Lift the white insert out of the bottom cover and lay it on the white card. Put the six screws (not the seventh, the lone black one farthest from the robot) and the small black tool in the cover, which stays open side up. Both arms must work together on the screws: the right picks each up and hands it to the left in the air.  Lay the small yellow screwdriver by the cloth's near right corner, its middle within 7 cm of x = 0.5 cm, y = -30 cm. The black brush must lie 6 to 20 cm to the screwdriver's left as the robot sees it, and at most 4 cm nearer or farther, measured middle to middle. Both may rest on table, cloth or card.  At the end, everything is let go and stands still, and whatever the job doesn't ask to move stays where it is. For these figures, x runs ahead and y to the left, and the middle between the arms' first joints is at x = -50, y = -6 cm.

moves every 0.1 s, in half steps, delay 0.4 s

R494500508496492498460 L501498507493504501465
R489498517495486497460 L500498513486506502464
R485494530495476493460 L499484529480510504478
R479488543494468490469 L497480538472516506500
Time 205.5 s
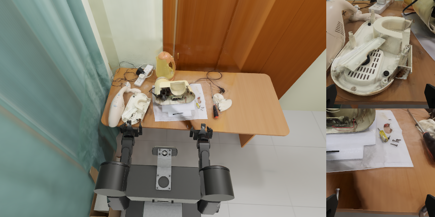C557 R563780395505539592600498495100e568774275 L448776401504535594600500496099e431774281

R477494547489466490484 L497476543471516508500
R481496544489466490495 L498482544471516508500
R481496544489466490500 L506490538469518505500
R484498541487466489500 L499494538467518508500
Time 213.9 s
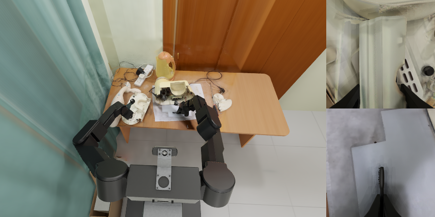C557 R527794431443581509515500599004e569716367 L437789422518596520578498438044e391722347

R500454491 L501472503
R494428490504498506500 L498460504
R481430471510496512500 L506438510
R475440456512496512500 L507422512
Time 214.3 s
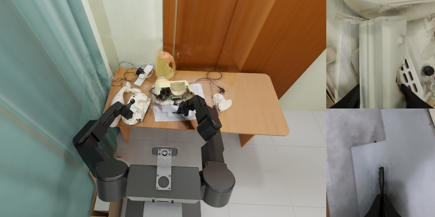C557 R527794431446583509516500599004e571718366 L437789422518596520578498438044e391721347

R476460455510494512500 L501426516505500498500
R485474459509496509500 L516428517508502497500
R488474465512498508500 L533434514506506496500
R490476466512498508500 L547436514507508495500
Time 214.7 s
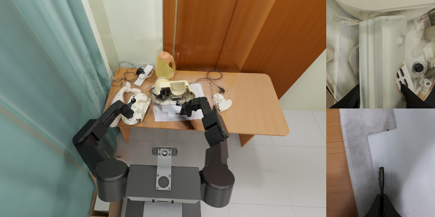C557 R531788424448585507517503598004e582728357 L439784422517597517578498437044e391720348

R490498479507498508500 L562452519507512495500
R486506502508498506500 L584474515505518494500
R486504515506500505500 L588488512504518496500
R485502513505500507500e497492510 L580494510504516496500e540490536
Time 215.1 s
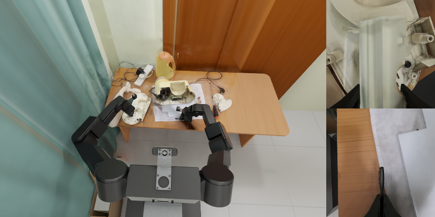C557 R531789413446584507516502599004e589739346 L442775423516597519577499436044e392717350

R481500511503500508500e497492510 L569498514504514497500e539486535
R487500509 L564494514503514499500
R492496512 L573494514502516496500
R490492511 L577496511502516496500
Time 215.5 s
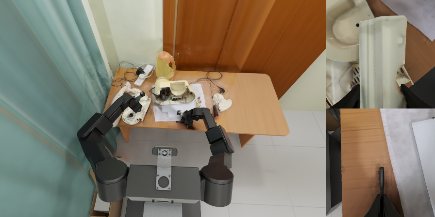C557 R531794410446583508516500599004e590742343 L458771425522596519570499428044e398717355

R493492510 L571496515504514497500
R492492512 L569496514504514497500
R490492511 L570496517503514499500
R490492511 L568498516503514499500
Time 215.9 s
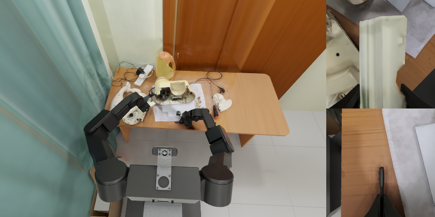C557 R530795410443582508515500599004e590741343 L472771427526595518561498421044e406716361

R493492510 L570498517504514497500
R493492510 L567500518504514500500
R493492510 L563500518503512499500
R490492511 L564510520503510499500
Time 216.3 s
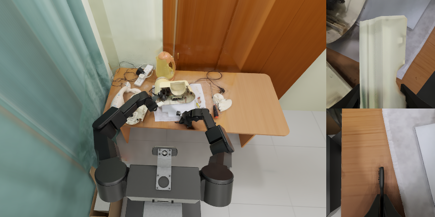C557 R530795410443582508515500599004e590741343 L486771428529594516552498414044e416716366

R490492511e500488509 L557526524503508499500
R491492509e502488510 L541528520500506500500
R492494507 L524540523
R492492507 L514544531
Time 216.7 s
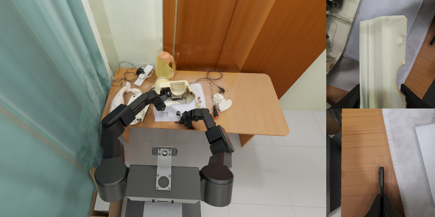C557 R530795410443582508515500599004e590741343 L501772430533593514542499409044e428715371

R492492507 L507540526
R492492507 L506534519
R492492507 L502526519
R492492507 L500524518
